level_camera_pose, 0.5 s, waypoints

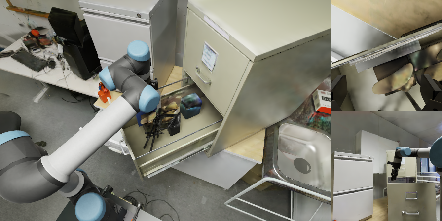R -113 666 591, -7 98 21, 99 4 11, 75. Camera 1105, 0 81 59, 100 1 0
R472666398493598521599504511075

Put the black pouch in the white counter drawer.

R508673369485593534592501539075
